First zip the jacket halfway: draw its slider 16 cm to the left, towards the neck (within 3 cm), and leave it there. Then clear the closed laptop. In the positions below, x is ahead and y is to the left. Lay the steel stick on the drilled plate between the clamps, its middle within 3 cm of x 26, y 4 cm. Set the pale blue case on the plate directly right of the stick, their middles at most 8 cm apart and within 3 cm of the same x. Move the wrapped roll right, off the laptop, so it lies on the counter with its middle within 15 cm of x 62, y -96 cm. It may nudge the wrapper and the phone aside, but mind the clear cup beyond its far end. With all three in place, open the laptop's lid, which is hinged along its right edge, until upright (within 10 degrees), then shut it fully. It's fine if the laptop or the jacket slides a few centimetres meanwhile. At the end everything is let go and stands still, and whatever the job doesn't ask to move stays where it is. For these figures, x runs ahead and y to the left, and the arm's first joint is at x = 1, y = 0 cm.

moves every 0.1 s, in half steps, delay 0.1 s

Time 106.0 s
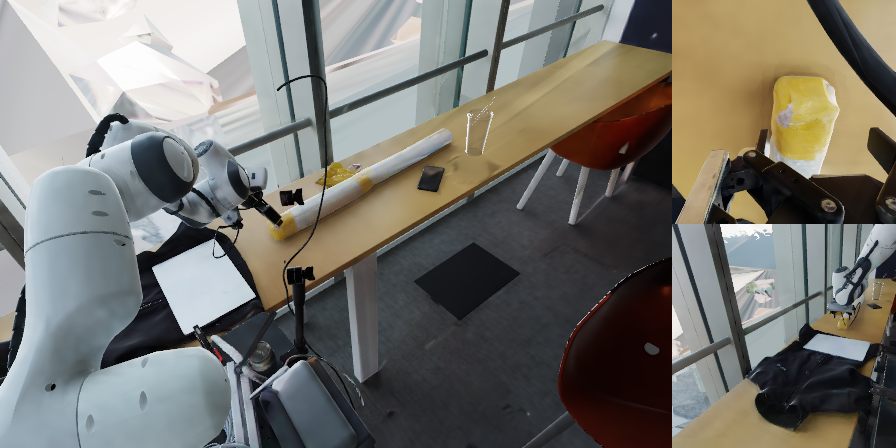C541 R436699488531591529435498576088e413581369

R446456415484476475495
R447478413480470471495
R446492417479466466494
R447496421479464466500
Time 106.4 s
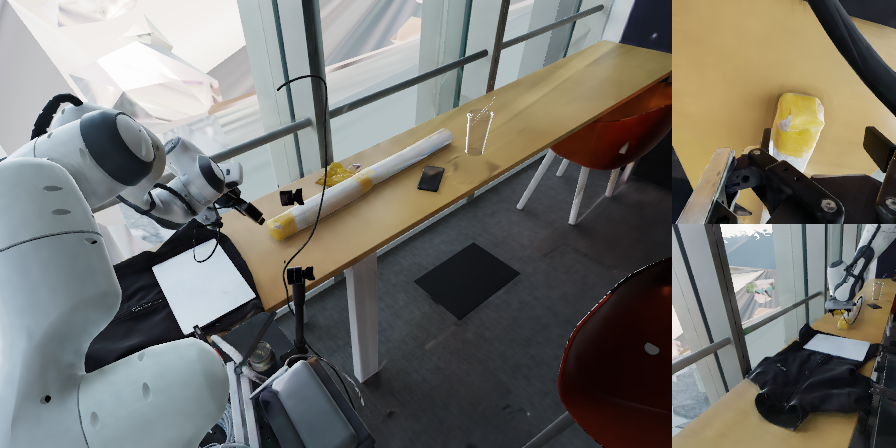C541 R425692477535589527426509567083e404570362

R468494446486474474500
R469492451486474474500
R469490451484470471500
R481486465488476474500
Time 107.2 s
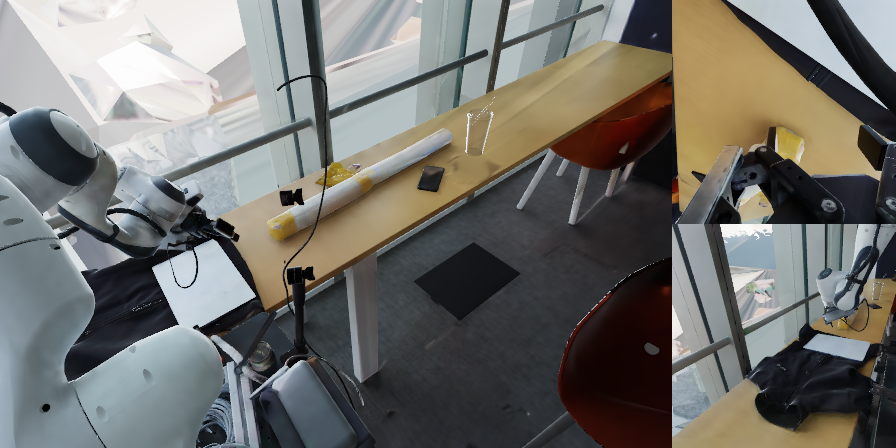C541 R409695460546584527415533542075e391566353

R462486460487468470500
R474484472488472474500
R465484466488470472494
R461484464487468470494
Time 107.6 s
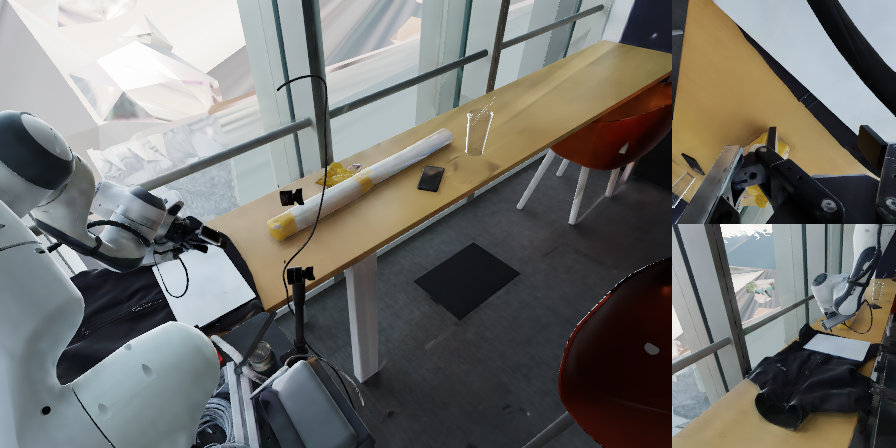C541 R401696452551581528415544528074e385565348

R473482476488474474500
R464482470488470474500
R459482467486466472500
R471480479490472476500
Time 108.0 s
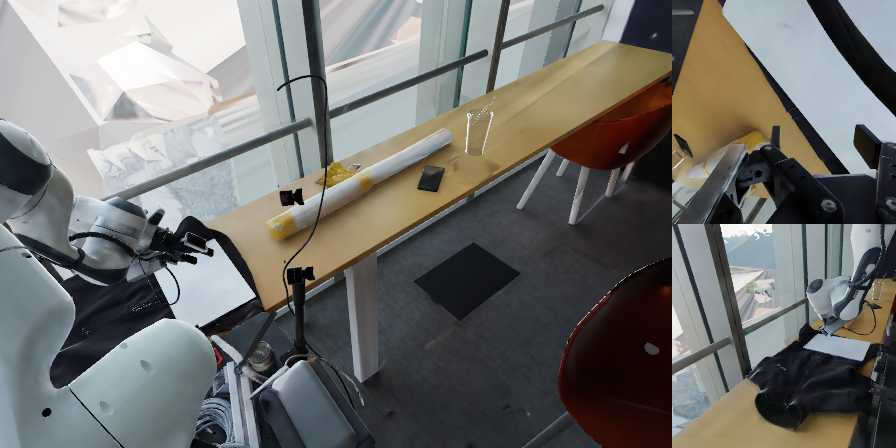C541 R394697445555578530417553514068e381565344

R464482472488472474495
R456482469487468470495
R467482481490474474500
R458484473488470474500
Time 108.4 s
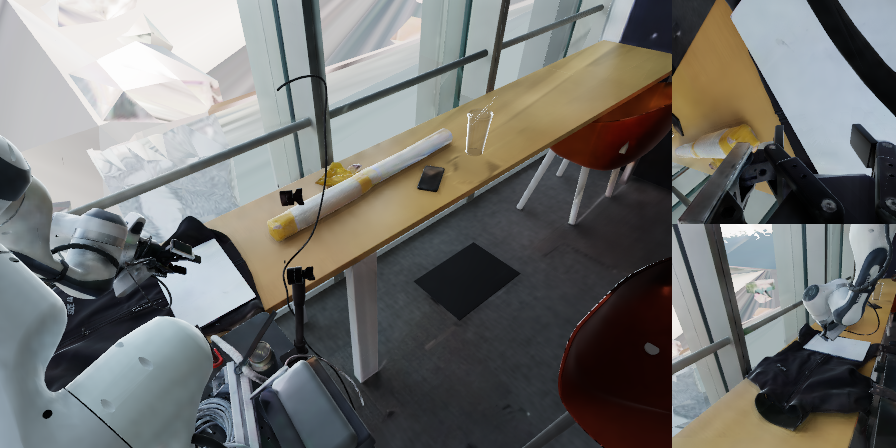C541 R388698438558574533422562499063e377564339

R450486468486468472500
R463486480490474476500
R456486473490470474494
R450488470488466472494
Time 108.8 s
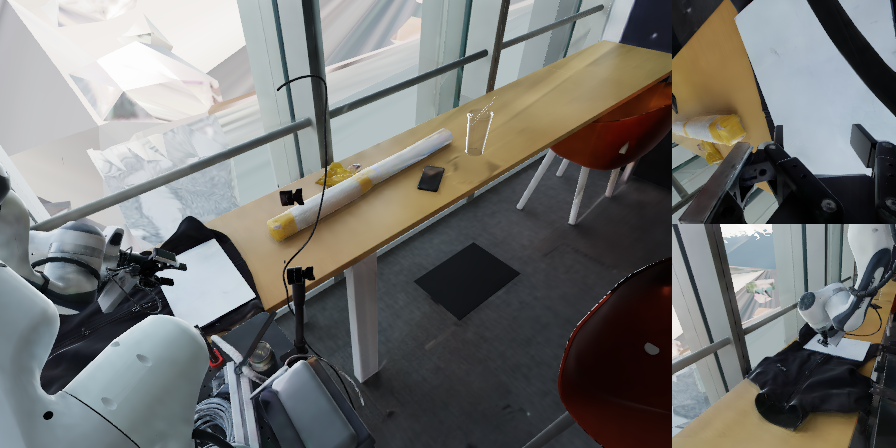C541 R380698431561571536429569485063e373564335

R461486480490472476500
R458492481490472474500
R462496486488470472500
R472496496492474476500
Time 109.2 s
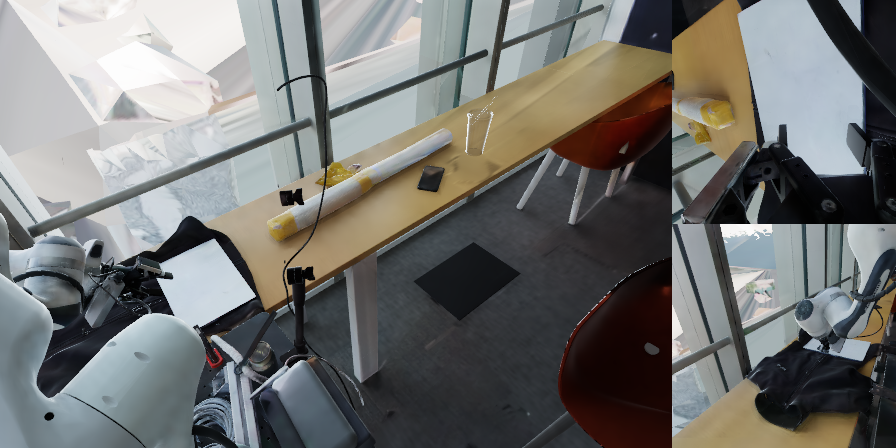C541 R373699424562567540438574472057e370565330

R483510507495482481500
R493522517500490488500
R498524524502494490500
R499526530504494490500
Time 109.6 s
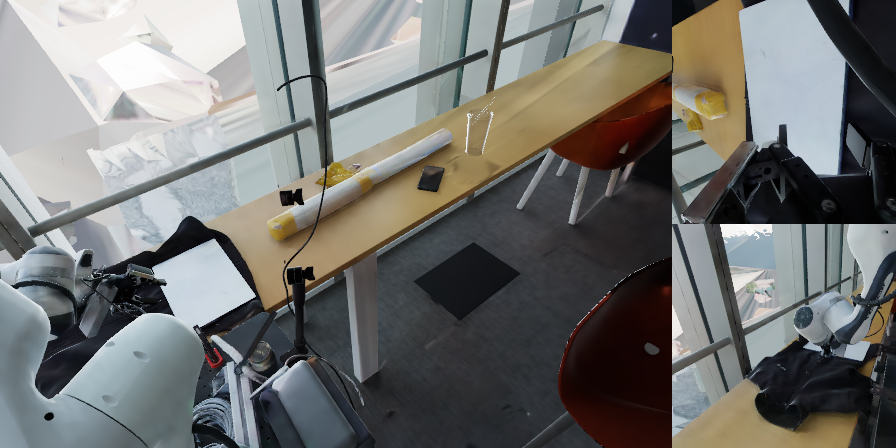C541 R371701420563566542445575464057e368566329

R496524536503494492500
R492522539505494495500
R492522539505496497500
R492522541505496497500
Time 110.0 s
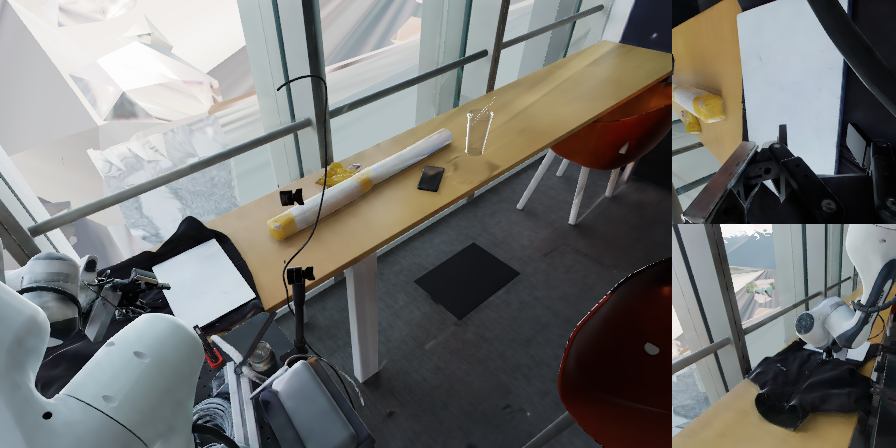C541 R373705420564564542447577464057e367568329

R492522541504496499500
R492522541504496499500
R490518539504496499500
R488512539504496499500
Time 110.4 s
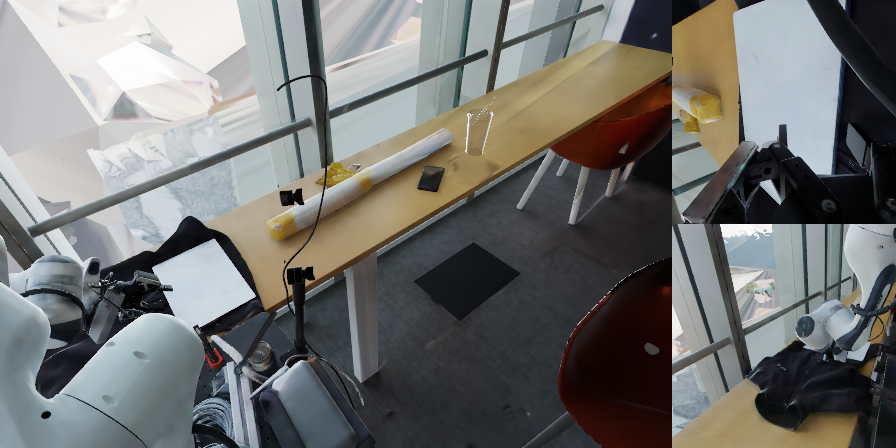C541 R373707420564564542448577463057e366570330

R486508536504496499500
R486506536504496499500
R489506535
R489506535
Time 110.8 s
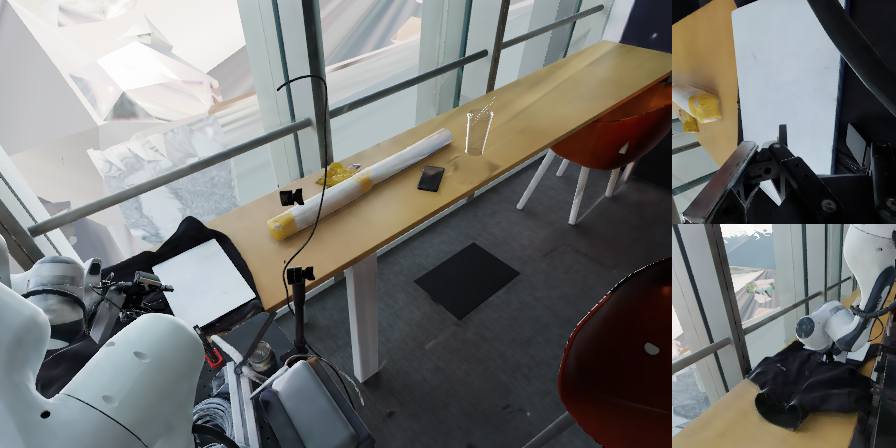C541 R373708421564564542448577463057e366571330

R489504533
R492504523
R496502514
R501500506
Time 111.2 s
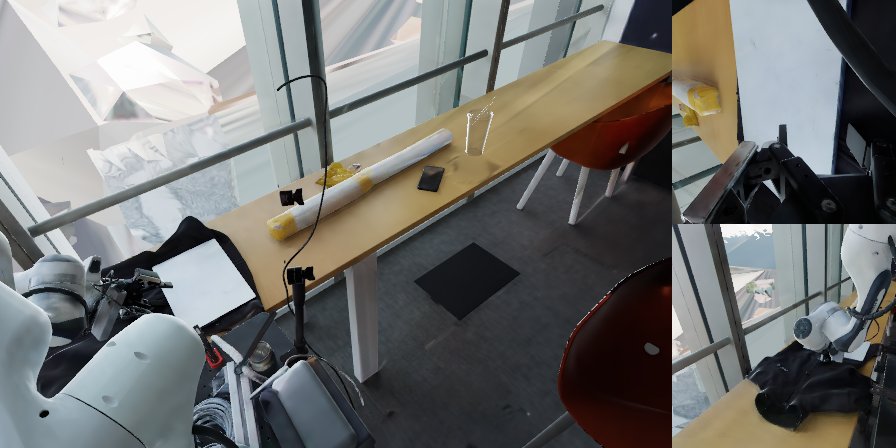C541 R371708424563563544448577464057e366573331

R506500503
R508498501
R508498499
R508498499
R508498499
R506498499
R506498499
R506498499
R506498499
R506498499
R507498497
R506498499
